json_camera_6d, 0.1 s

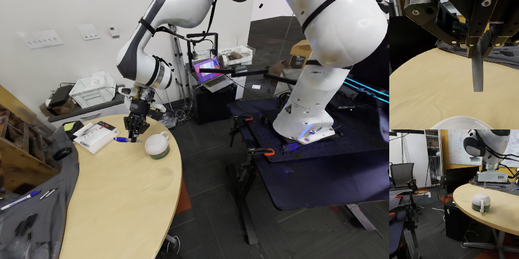R -266 41 552, -26 97 5, -88 -25 40, 15. Camera 558, -10 -71 -70
{"arm": {"position": [-0.266, 0.041, 0.552], "rotation": [-0.396, -0.058, -0.916, -0.882, -0.255, 0.397], "gripper": 0.015}}

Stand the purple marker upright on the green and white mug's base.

{"arm": {"position": [-0.226, -0.008, 0.561], "rotation": [-0.237, -0.426, -0.873, -0.909, -0.219, 0.354], "gripper": 0.000}}
